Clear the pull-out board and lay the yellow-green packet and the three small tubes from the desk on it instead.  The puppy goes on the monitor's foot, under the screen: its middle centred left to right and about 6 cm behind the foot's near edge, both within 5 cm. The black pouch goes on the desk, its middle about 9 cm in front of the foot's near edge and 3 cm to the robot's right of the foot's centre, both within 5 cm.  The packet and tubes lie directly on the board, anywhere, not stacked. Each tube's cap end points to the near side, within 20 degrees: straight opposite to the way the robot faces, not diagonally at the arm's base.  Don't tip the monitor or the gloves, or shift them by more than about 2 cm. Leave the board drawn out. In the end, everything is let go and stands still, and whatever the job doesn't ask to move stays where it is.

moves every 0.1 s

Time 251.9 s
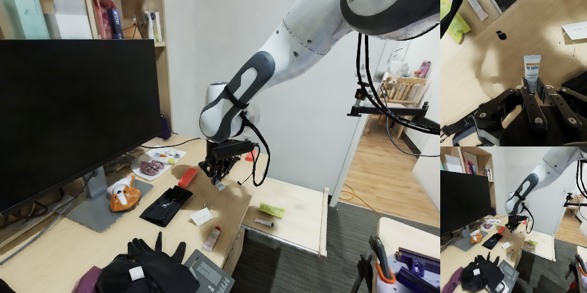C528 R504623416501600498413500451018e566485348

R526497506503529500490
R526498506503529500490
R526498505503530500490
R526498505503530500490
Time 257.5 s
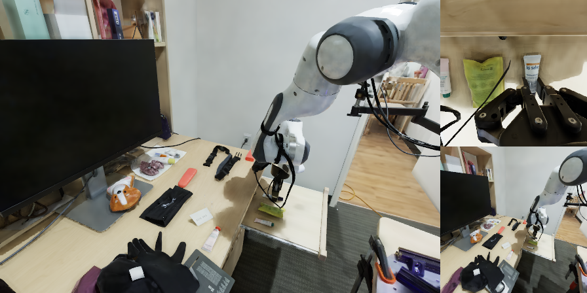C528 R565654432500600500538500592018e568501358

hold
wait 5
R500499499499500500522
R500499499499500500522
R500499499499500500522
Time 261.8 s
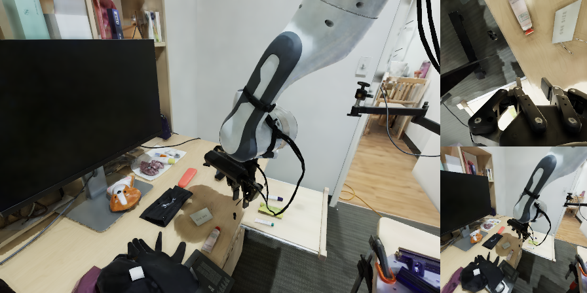C528 R521619384502600497435503576039e565466326

R474497473503481502500
R472497471503480502500
R473497471502480502500
R474497473502480502500
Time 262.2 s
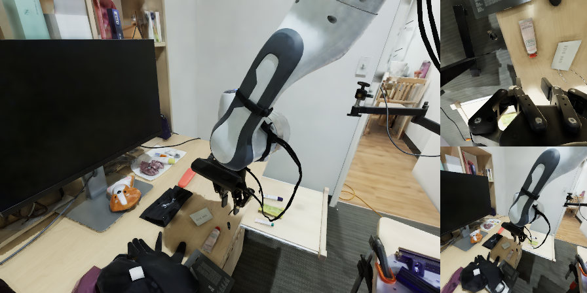C528 R513619376502600498423503563039e564466323

R482498481502485502500
R485498484502487502500
R487499486502489502500
R487499487502489502500
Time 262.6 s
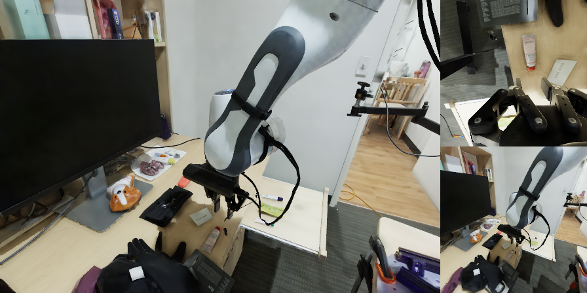C528 R508618371502600499416502555039e563465321

R487499487502490502500
R488499489502491502500
R489499490501492502500
R490500491501492502500
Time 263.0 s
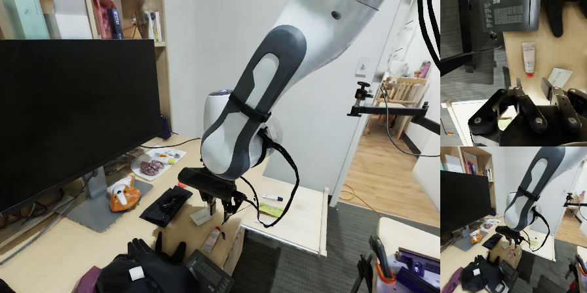C528 R506618368502600499413502549039e563465319

R490500492501492502500
R490500492501492502500
R491500494501494502500
R492500496501495502500
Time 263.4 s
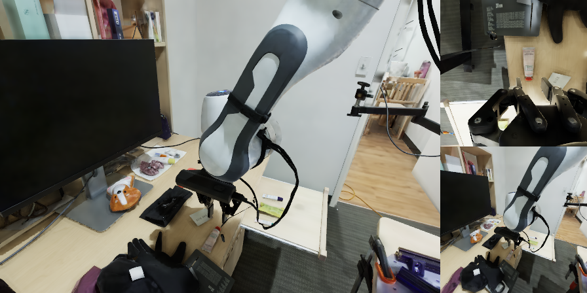C528 R504617366502600499411502546039e562465319

R494500498502496502500
R495500498502496502500
R495500498502497502500
R495500499501497502500
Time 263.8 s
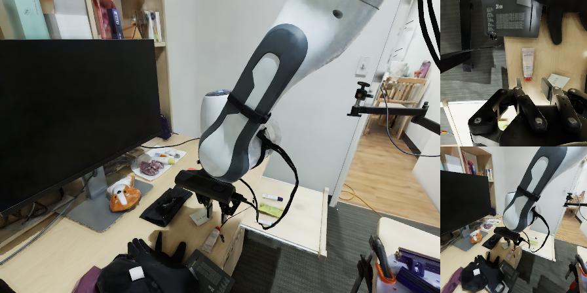C528 R504617366501600499411502545039e562465319

R496501499501497502500
R498501500
hold
R501502499
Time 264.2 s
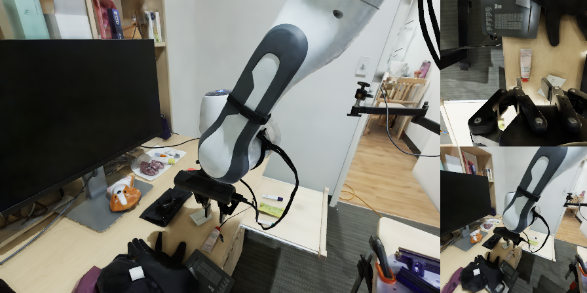C528 R503617366500600500409500542039e562465319

R502502498
R501501499
hold
hold
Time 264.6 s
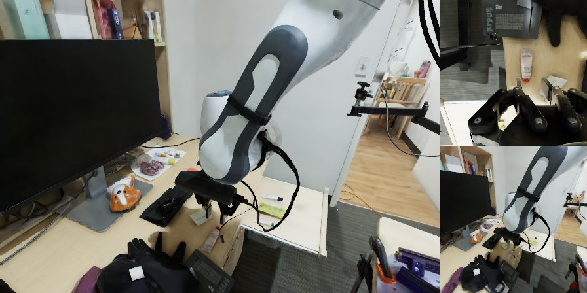C528 R503617365500600500410500543039e562465319

hold
R499515500
R498530501
R498533501
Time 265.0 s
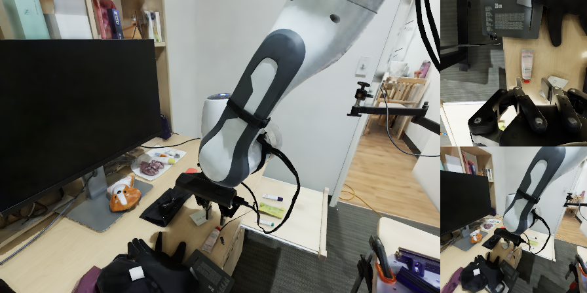C528 R503620365500600500410500543039e561466319

R497540500
R495542501
R492537503
R492533504
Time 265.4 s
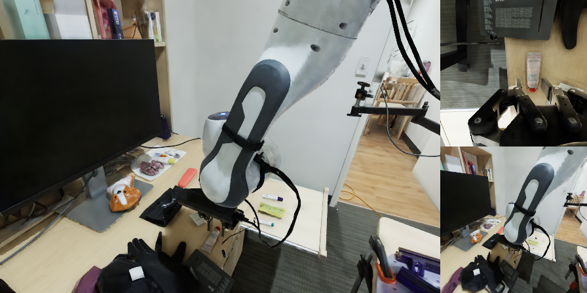C528 R505630364500600501409500543039e556472321

R491526505
R492520504
R492515504
R492512504
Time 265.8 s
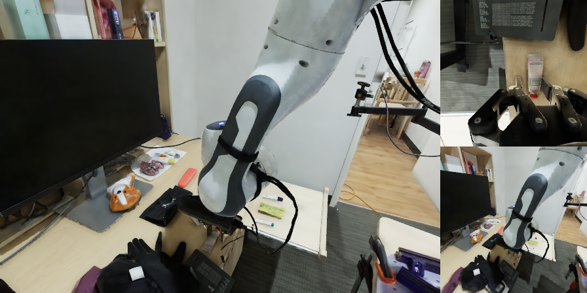C528 R504634365501600501409500542039e553475322

R493509504
R493508504
R493507503
R494507503
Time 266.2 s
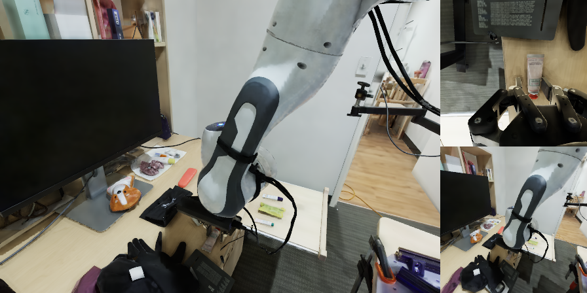C528 R504635365501600501409500542039e553476323

R494507502
R495506503
R497505502499501500460
R498503501500501500460
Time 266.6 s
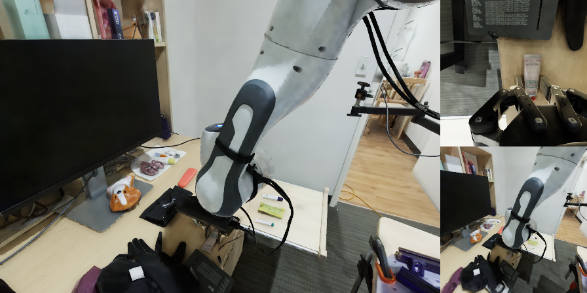C528 R503636366500600500410500543032e553478325

R499501500500501499463
R499499499500500499473
R500499498500500499477
R501499498500500499478
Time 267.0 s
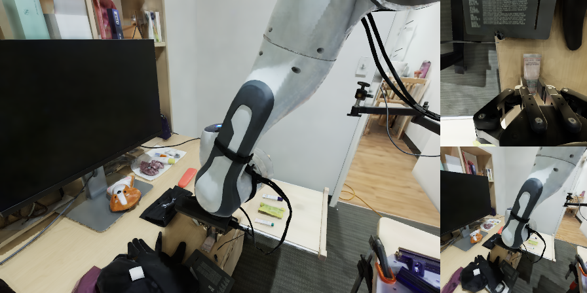C528 R502636366500600500410500543022e552478325

R501499498500500499478
R501499498
R501499498
R501499498
R502499498
R502493499
R503487500
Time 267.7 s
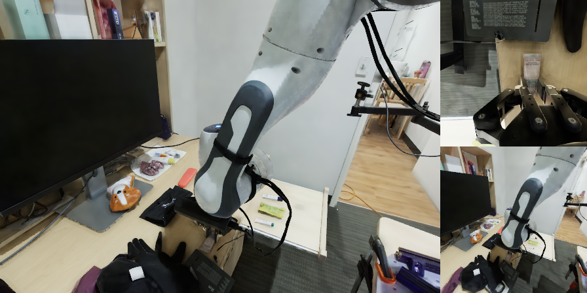C528 R502636365500600500409500542022e553477324

R503471500
R502455501
R503457500
R505466499
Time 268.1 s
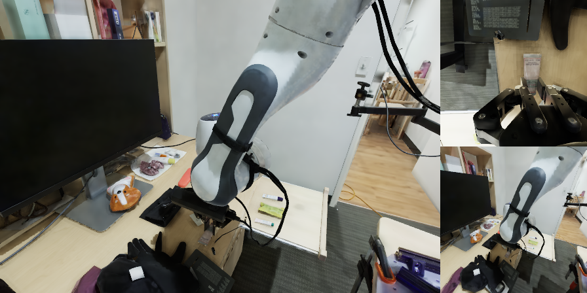C528 R500629366500600500409500543022e554474322

R509479497
R511489496
R510493497
R509493497
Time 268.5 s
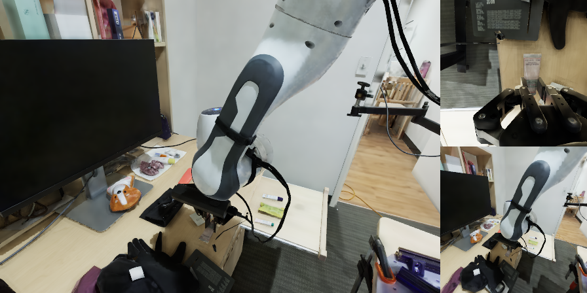C528 R501627366500600500410500543022e556471321

R506492498
R504493499
R502495499
R501498500
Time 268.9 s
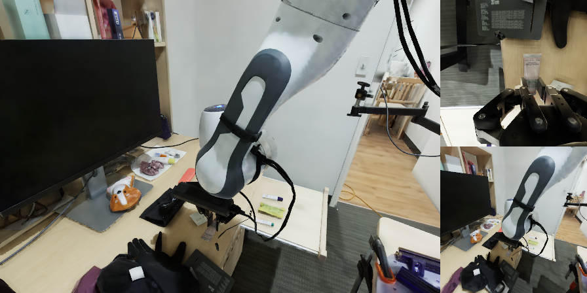C528 R503625365500600500410500543022e558470320

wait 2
R499502501
R499502501
R499502501
R499502501
R499502501
R499502501
R499502501
R506502514500507500490
R514502527500513500490
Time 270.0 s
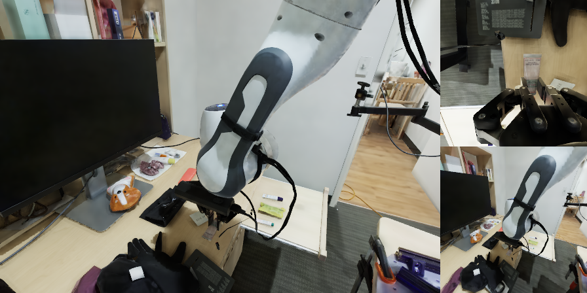C528 R504624367501600500411500546022e558469321

R516502532500515500490
R519503537499517501490
R519504539499519501490
R516504536498518501490
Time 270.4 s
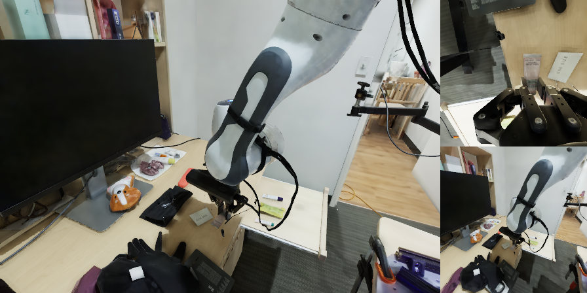C528 R511624377501600501420500559022e560470324

R516505537498519501490
R515505539498520501490
R513505535499518501490
R515505537499519501490
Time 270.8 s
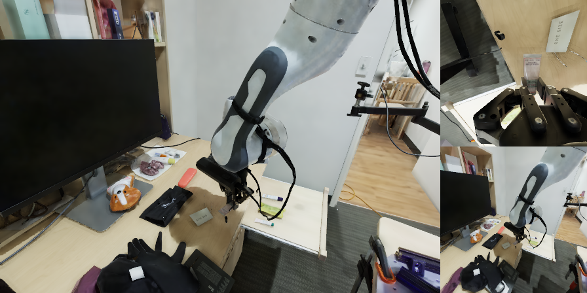C528 R517624388501600501432500573022e561471328

R517506538499520502490
R515506533498518502490
R521506529498520502490
R527506525498523501490
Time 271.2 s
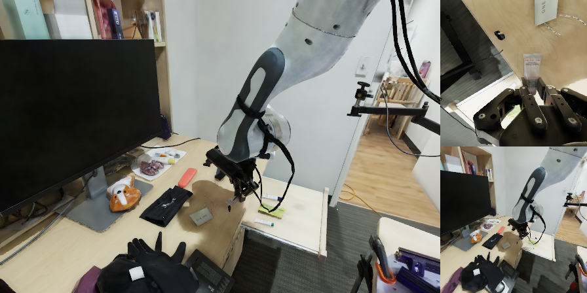C528 R524625397501600501447500585022e562472331

R534506514499525501490
R539506505499525501490
R531505498499519502490
R533504491500518502490
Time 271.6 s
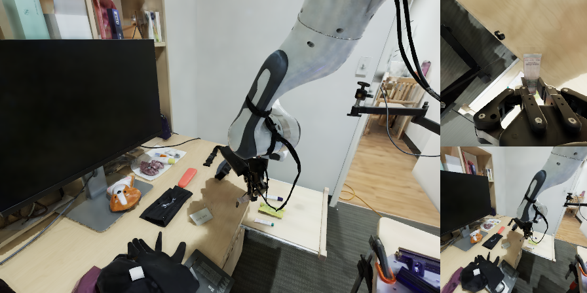C528 R535627400502600499467502594022e563473333

R535501487501519502490
R534499485501518502490
R538496483501519503490
R540495482502520503490
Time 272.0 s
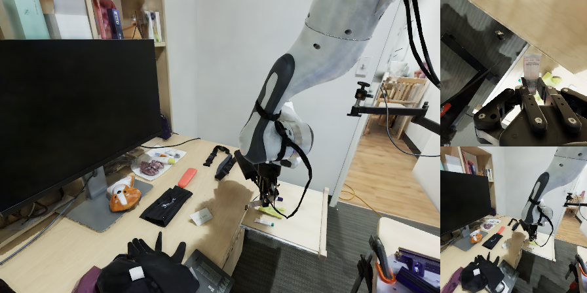C528 R546629396503600498484502599022e565471333

R538494484502518503490
R539494483502519503490
R540495482502520503490
R535495484502518503490
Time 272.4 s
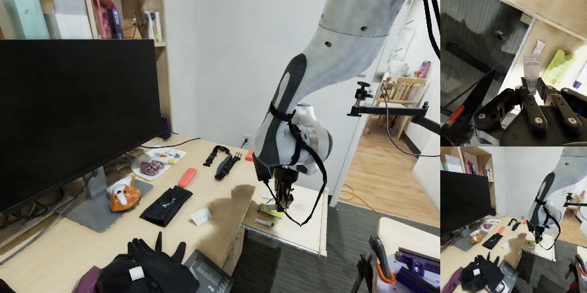C528 R558629391502600498503502600022e569469334

R535501485502520502490
R536507486502523502490
R525506490502518502490
R520517495502515502490
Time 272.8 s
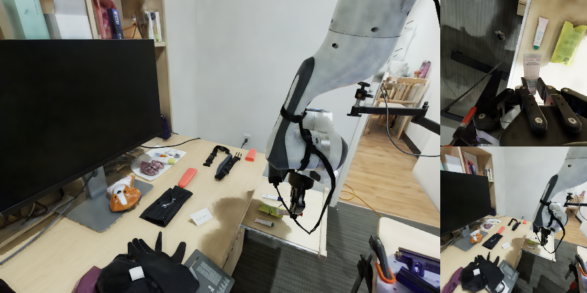C528 R568632387501600498521502598022e572469337

R515529501503514501490
R514538503503514501490
R513536505502510500490
R509536507502506500490
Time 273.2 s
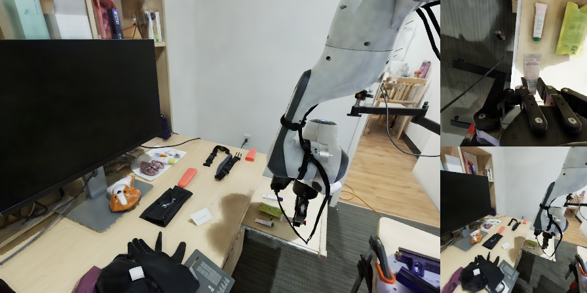C528 R571639385501600498534502594022e573473343

R505532510502504500490
R501529510502502501490
R501526509
R501523509
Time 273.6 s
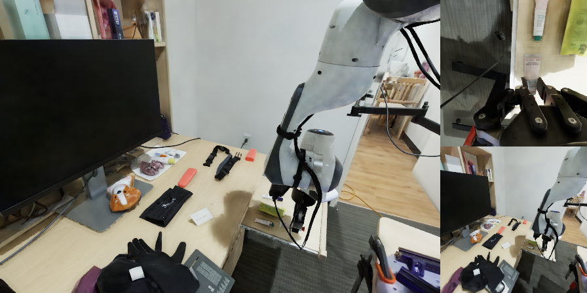C528 R572646386501600498537502593022e573480349

R502519508503501500490
R502517508
R502515507
R502515507
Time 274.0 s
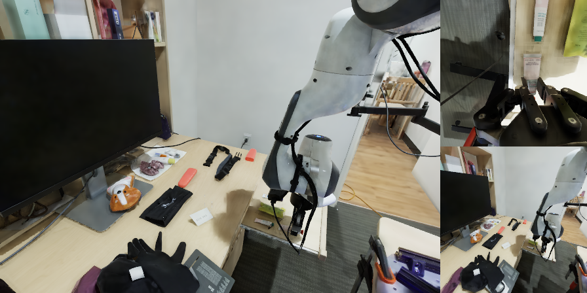C528 R572650386501600498538501593022e573483352

R502514507
R503511507
R503508506
R502506506
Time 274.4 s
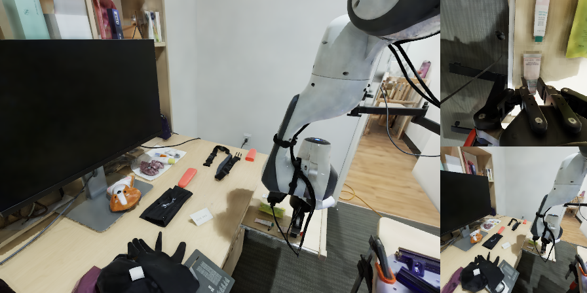C528 R572653387501600498538501593022e574485353

R502504505
R502504505
R502504505
R502504504
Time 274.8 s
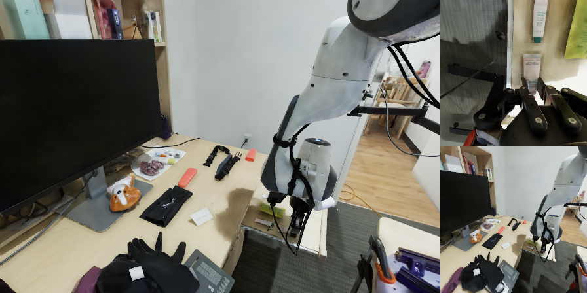C528 R572653387501600500538500593022e574486354

R502503503
R501502502
hold
hold
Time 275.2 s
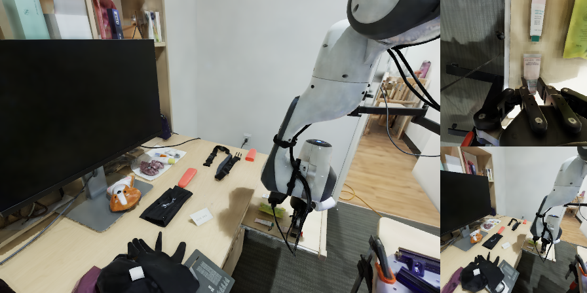C528 R572654388500600500538500593022e575487355

hold
hold
hold
hold
R500499499500500500520
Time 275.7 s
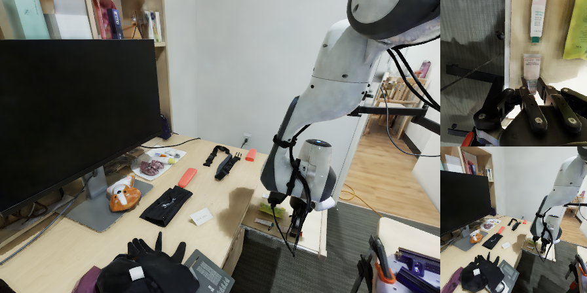C528 R572654388500600500538500593022e575487355

R500499499500500500520
R500499499500500500520
R500499499500500500512
hold
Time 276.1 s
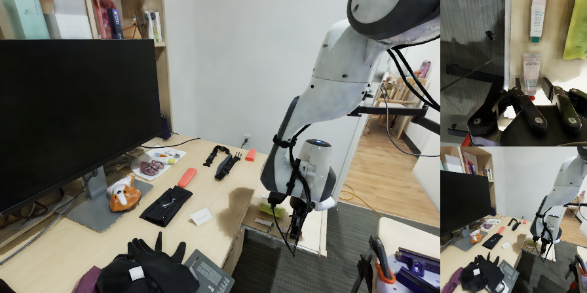C528 R572654388500600500538500593042e575486354

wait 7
R502479500
R502458501
R507440505
R508427505
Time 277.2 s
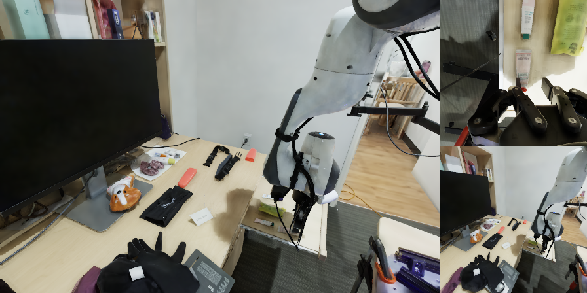C528 R575646391502600502536497593041e574481350

R509422505497501502518
R512421503497502502518
R514424501496502502515
R515426500496503502507
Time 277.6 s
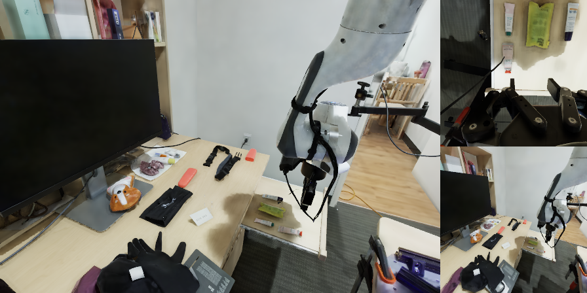C528 R579625397502600503536497593060e576466336

R508447494496503502500
R502467490496503502500
R498485486497502501500
R497494487497501500500
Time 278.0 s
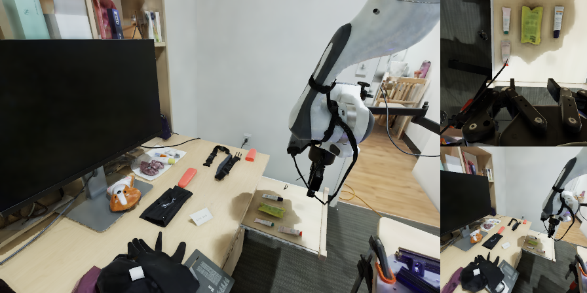C528 R581615398499600502537498593060e582458329

R498498490497501499500
R498497493497502499500
R498496495
R498496497
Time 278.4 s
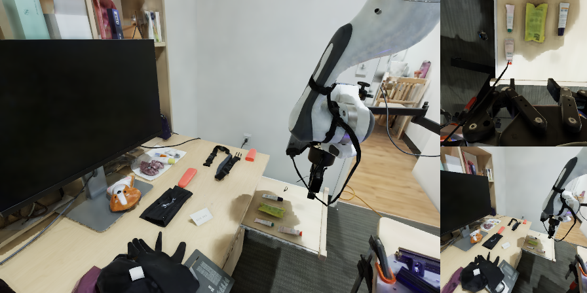C528 R581615396501600500537499593060e581458328

R499497499
R499498500
hold
hold
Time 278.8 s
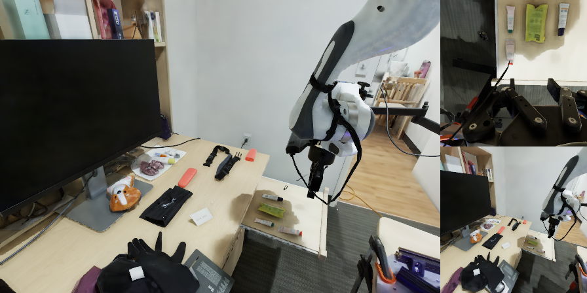C528 R580614396500600500538500592060e582458328

hold
hold
hold
hold
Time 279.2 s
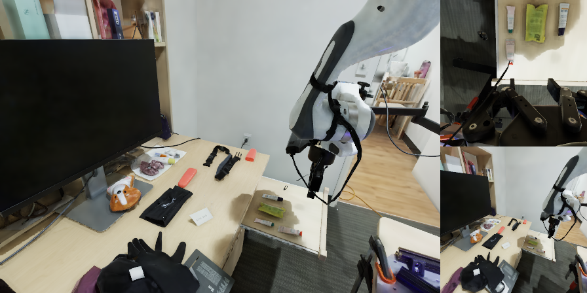C528 R581614396500600500538500592060e582458328

hold
hold
hold
hold
